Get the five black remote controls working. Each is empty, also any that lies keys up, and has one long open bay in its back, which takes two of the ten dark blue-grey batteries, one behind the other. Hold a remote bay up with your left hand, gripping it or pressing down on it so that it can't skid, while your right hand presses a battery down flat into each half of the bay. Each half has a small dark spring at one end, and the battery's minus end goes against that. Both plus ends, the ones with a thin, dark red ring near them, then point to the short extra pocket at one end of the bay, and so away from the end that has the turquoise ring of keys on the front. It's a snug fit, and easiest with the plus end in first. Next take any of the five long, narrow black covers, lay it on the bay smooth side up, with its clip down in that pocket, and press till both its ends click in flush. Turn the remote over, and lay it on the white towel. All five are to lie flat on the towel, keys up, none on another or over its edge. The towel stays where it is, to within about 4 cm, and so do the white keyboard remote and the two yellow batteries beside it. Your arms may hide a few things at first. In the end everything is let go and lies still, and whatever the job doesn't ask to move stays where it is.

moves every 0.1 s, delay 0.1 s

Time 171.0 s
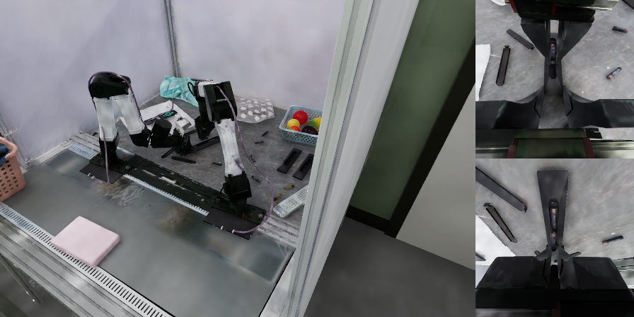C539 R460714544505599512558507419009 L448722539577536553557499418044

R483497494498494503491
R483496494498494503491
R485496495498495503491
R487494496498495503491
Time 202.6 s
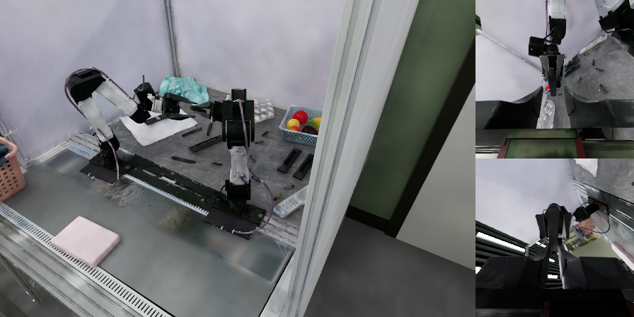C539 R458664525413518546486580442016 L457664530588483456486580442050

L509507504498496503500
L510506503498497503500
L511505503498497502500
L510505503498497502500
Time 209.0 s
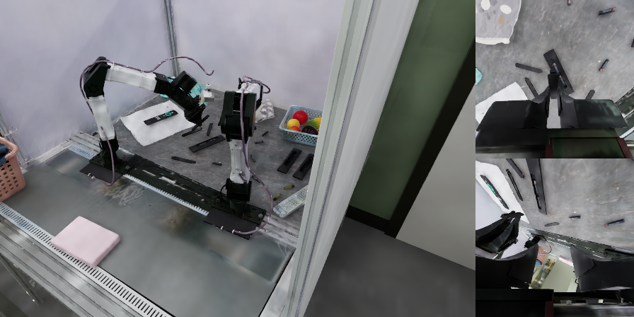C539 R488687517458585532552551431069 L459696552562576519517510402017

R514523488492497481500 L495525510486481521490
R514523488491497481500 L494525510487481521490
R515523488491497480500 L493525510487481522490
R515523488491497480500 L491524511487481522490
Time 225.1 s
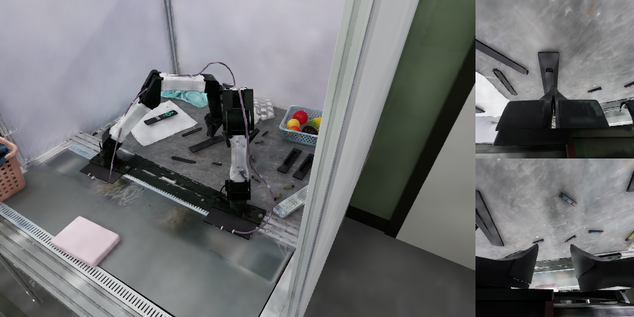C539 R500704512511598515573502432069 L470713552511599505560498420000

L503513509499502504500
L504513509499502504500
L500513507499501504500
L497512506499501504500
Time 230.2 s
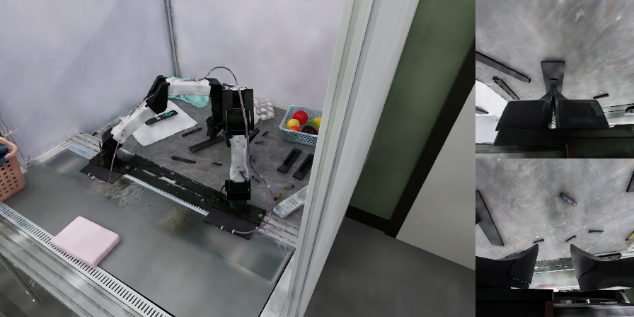C539 R500704512511598515573502432069 L467719554503600503559501419000

R491501511499502501500 L486453525516496477500
R483503521498503502500 L490461529518495475500
R475504530497504503500 L478476525517495479500
R470509531495504504500 L473478525517495479500
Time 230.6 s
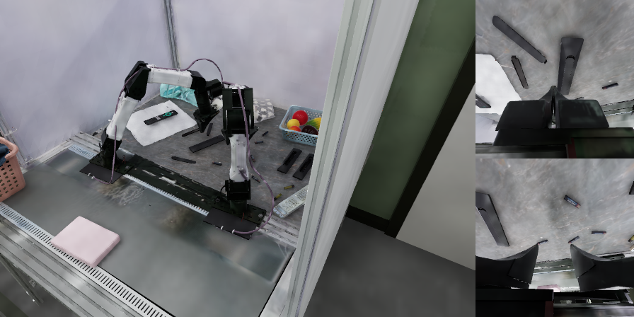C539 R498703516511598516572503431069 L456711558515598513562501422000

R470511527493505505500 L477475528519495477500
R471510525493506505500 L478472529519495477500
R471510525493507504500 L479471530520495477540
R470511524493506504500 L478473530520495477540
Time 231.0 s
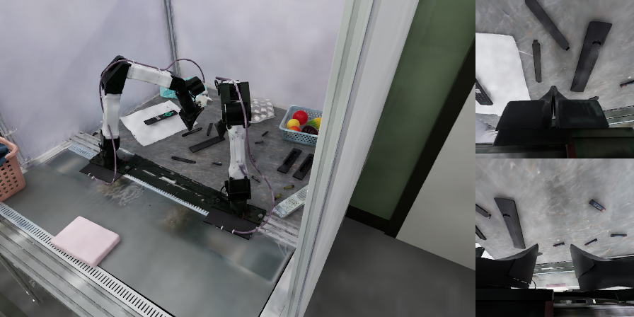C539 R489705528508599515570505429069 L442709562525593525567502425003

R469511522492506504500 L475476528520495478540
R470512522492506504500 L473477527519495479532
R471513521491506504500 L474476528520496479528
R473513519491506504500 L477476527519497480517
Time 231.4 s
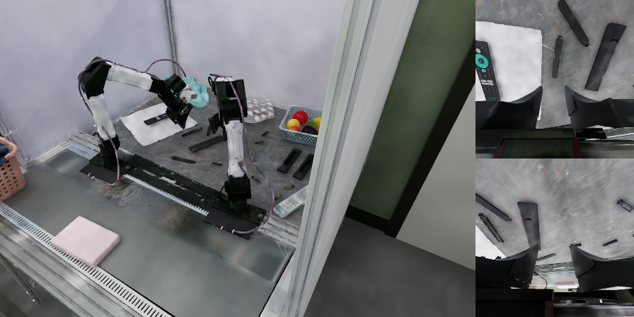C539 R481707539505599513567507426069 L429707567536585538571502430061

R479512509491505503500 L488478522516498483500
R482512504492504502500 L493478519514500484500
R485511501492504502500 L496480515513501485500
R485510503493503502500 L494483512512501486500
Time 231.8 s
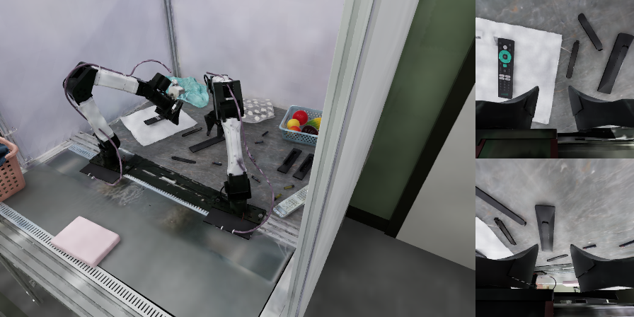C539 R475708547502599511563507423069 L420705572541576549575502434069

R486511503493503502500 L493482512511500487500
R488512499492502501500 L498481512511501488500
R489511497492502501500 L501482510510501489500
R490510496493501500500 L501484508509501490500
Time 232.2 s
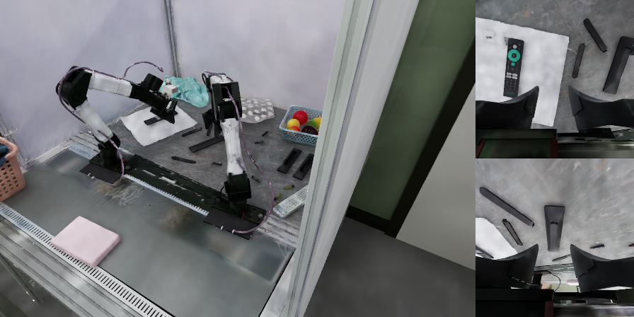C539 R471709551500599510561508421069 L415704574545571554576501435069

R491510496493501500500 L501485508508501490500
R491510496493501500500 L500485508508501490500
R491511496493501500500 L500485508508501491500
R493511494493501500500 L503485506508502491500
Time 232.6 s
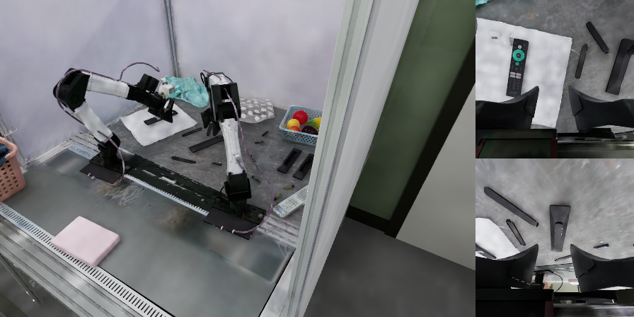C539 R470709553500600509561508421069 L413704575546569556577501436069

R495511491493501500500 L506485505507502492500
R496509490494501500500 L508485505507502493500
R496509490494500500500 L508486505506502493500
R497509491494500500500 L508486505506501493500
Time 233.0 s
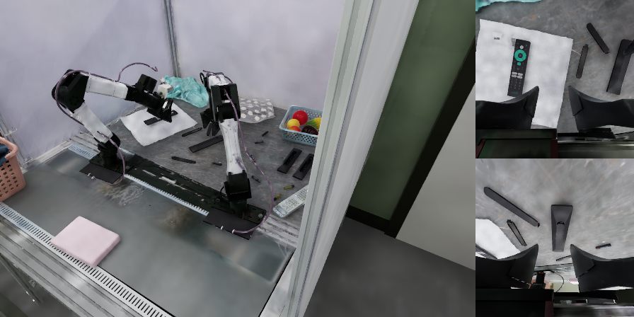C539 R469710554499600508560507420069 L412704576547567557577500436069

R497509491494500500500 L508486505506501493500
R497508492495500500500 L507487504505501494500
R498506494496500500500 L505490503504501495500
R498502497 L503495502502500497500
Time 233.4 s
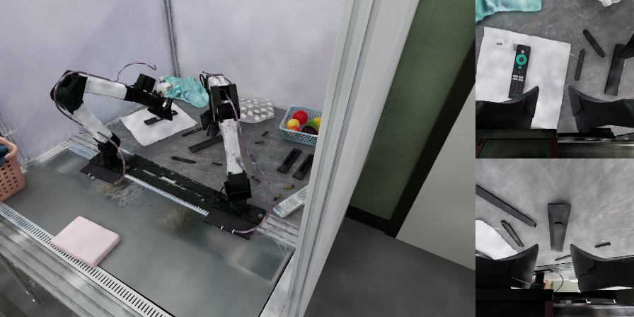C539 R468712552499600504560504420069 L414701577551563559576500435069

hold
hold
L499502500
L499502500
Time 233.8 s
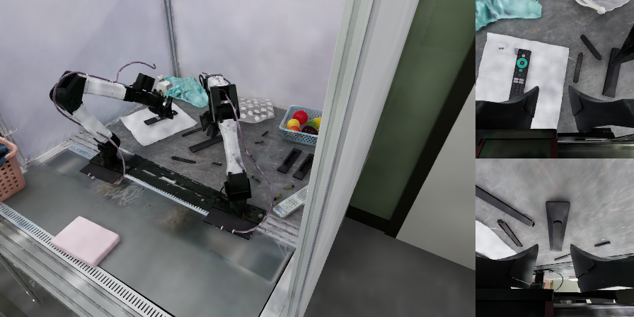C539 R468712551499600503560503420069 L414700577552561560576499435069

L499502500
L499502500
L500502499
L500502499
L500502499
L499502500
R502510498
R502517497
R503522496500501499500
R502517497
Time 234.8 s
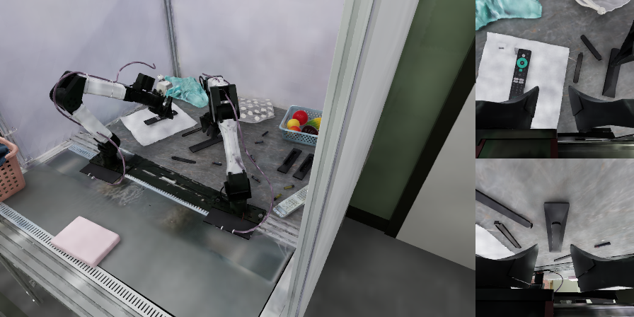C539 R468715550499600501560501420069 L414700577552561560576499435069

R502512500503501500500
R502510502504501500500
R502510500
R502506501503500500500
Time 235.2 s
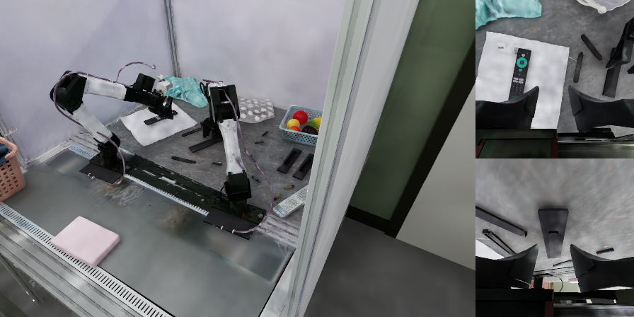C539 R468721549500600500560500420069 L414700577552561560576499435069

R502501502504500500500
R501501502503500500500
R502504501
R502503500
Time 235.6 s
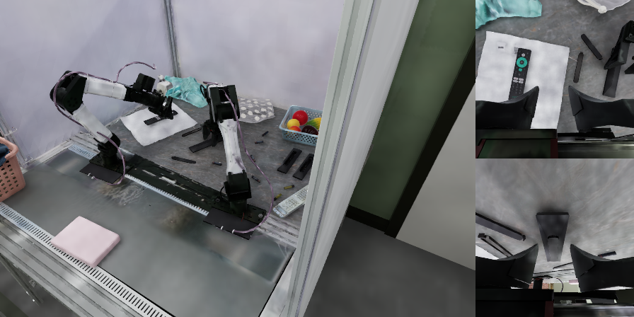C539 R468723549500600501559501420069 L414701577552561560576499435069

R502503499
R502502498
R502501499
R502500498
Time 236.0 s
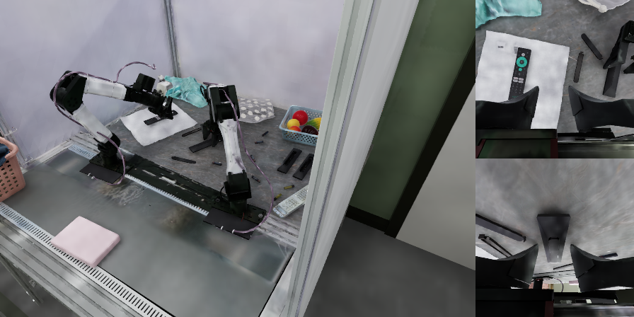C539 R468723550499600501559501420069 L414701577552561560576499435069

R502499498
R502498499
R502498499
R502498499
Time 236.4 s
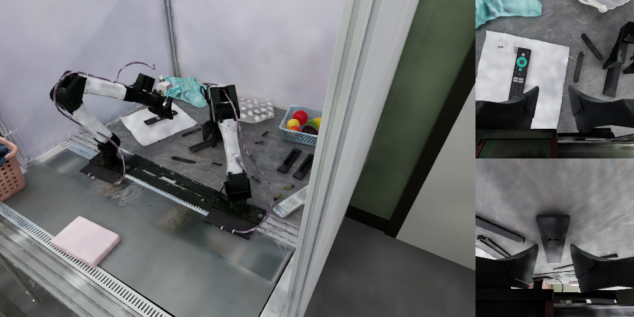C539 R468724549499600502559502420069 L414701577552561560576499435069

R502498499
R502498499
R502498500
R501499500
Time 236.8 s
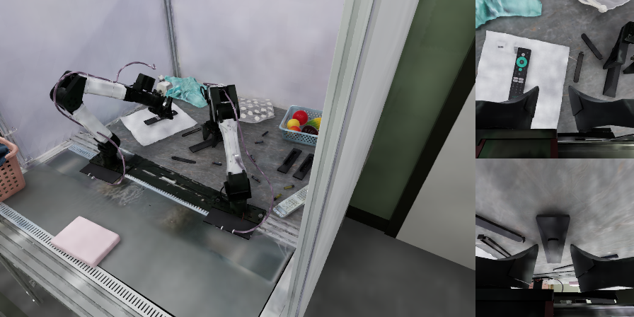C539 R468724549499600502559502420069 L414701577552561560576499435069

R501499501
R501499501501500500460
R501499501501500500460
R501499501501500500460
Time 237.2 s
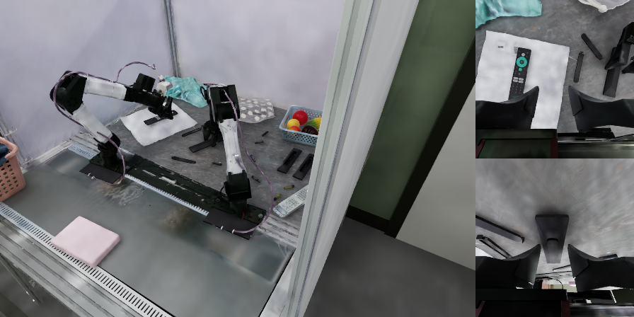C539 R469724549499600502559502420051 L414701577552561560576499435069

R500499501501500500460
R500499501500500500460
R500499501500500500460
R500484504504500501490 L504497497495501496500
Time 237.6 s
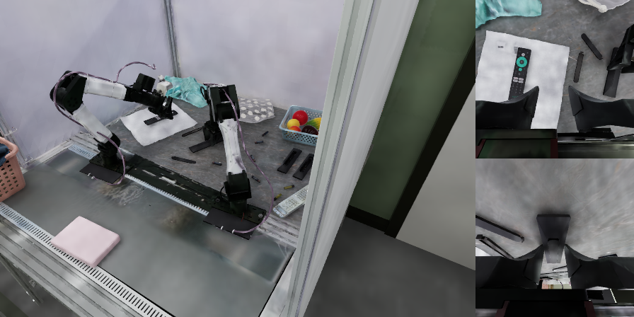C539 R469724549500600502559502420043 L414701577552561560576499435069

R499469507508500502490 L507495495490502492500
R498465508510500502490 L508494494489502491500
R494458510513500506490 L513490492486503488500
R492459511515499509490 L516487489483504485500
R490468511517498514490 L518486487480505483500
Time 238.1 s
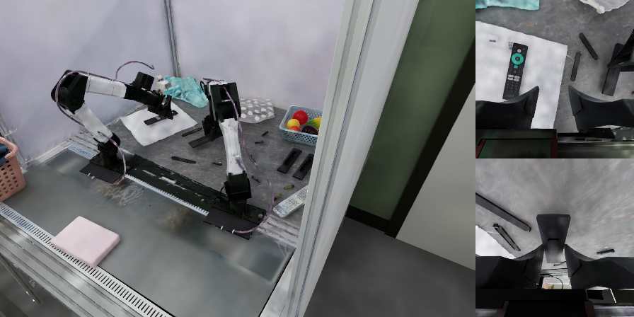C539 R469715550499599511559509420043 L414701576555564554576487437069

R487474512518497519490 L518486485478506481500
R486478515520496523490 L520486483477506481500
R484477521522496525490 L520486481477507480500
R481475524524495526490 L521485481477507480500
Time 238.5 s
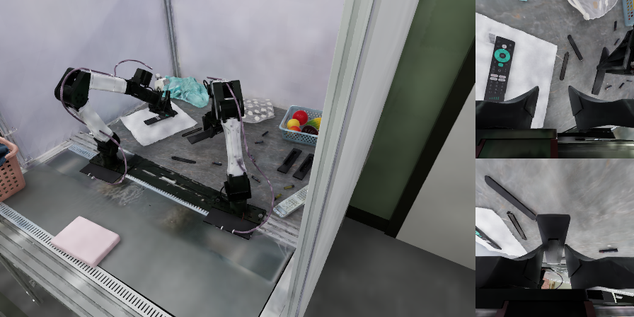C539 R468710549487596523557526422043 L417699574565564541573464441069

R478472525525494526490 L520483481477507480500
R477469525526493527490 L520482482477507480500
R477466526527493527490 L520480482477507479500
R478464526527493527490 L519480482477507479516
